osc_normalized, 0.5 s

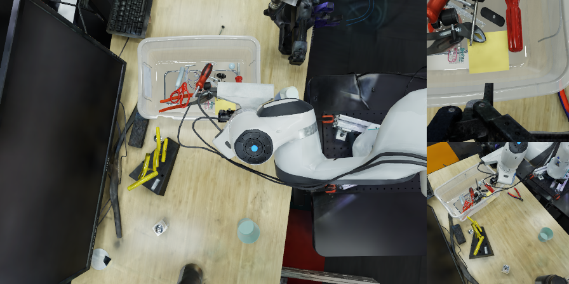R 459 -126 199, -3 -34 -94, -100 8 0, 72. Camera 544 3 1029, 0 -5 -100, -100 2 -1

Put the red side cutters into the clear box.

[-0.396, 0.265, -0.460, -0.170, 0.038, 0.081, -0.81]
